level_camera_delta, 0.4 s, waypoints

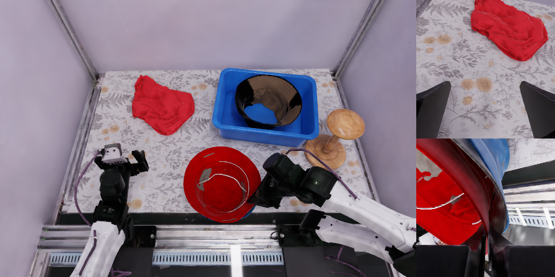R 123 826 272, -44 86 24, 75 50 -43, 1. L -293 848 444, -7 14 99, 98 -15 9, 92. Camera 976, -1 86 51, 100 2 0

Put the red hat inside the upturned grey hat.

R502508501500500500499 L500500500
